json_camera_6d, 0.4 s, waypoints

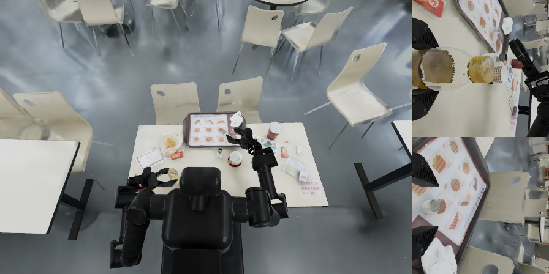R 166 -24 1444, -55 -36 75, 78 -55 30, 62. L -186 230 1300, 81 -9 58, 40 80 -44, 55. Camera 1351, -1 -48 -88
{"right": {"position": [0.166, -0.024, 1.444], "rotation": [-0.303, -0.754, -0.583, 0.779, -0.548, 0.304], "gripper": 0.062}, "left": {"position": [-0.186, 0.230, 1.300], "rotation": [0.427, -0.595, -0.681, 0.405, 0.799, -0.445], "gripper": 0.055}}

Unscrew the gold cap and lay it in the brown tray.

{"right": {"position": [0.167, -0.024, 1.444], "rotation": [-0.302, -0.754, -0.583, 0.780, -0.548, 0.304], "gripper": 0.062}, "left": {"position": [-0.046, 0.163, 1.337], "rotation": [0.294, -0.671, -0.680, 0.517, 0.711, -0.478], "gripper": 0.014}}
